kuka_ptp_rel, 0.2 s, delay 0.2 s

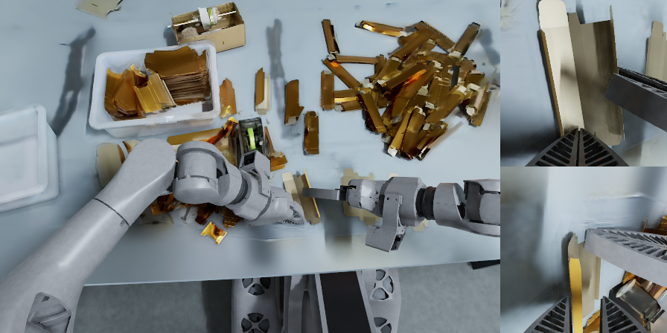R joints -24 -56 -94 -115 -55 12 20, 470 72 39, 31 68 -66, -19 72 66, 27. L joints 48 63 53 -98 -145 57 39, 414 100 13, 1 -58 -82, 5 -81 58, 0. Camera 204 199 748, 42 2 -91, 3 -100 -1

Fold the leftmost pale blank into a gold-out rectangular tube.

R: PTP_REL {A1 0.02, A2 0.46, A3 0.04, A4 -0.15, A5 0.14, A6 -0.35, A7 0.54}
R: GRIP(27.2)
